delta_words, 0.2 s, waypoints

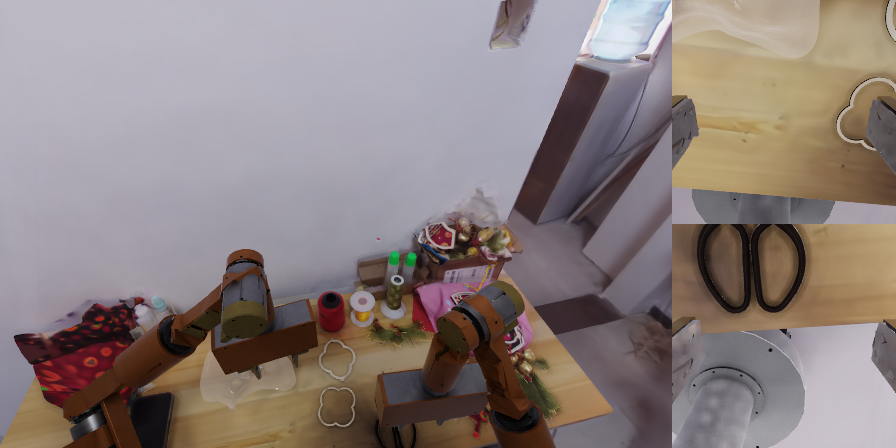R 131 613 189, 0 100 -1, 99 0 11, 60. L -121 586 272, 0 100 1, 95 0 31, 60. Base. Camera 720, -1 66 75, 100 2 0

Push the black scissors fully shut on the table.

R up 3 away 1 tipaway 0 L right 0 tipaway 0 close 1 B500500500
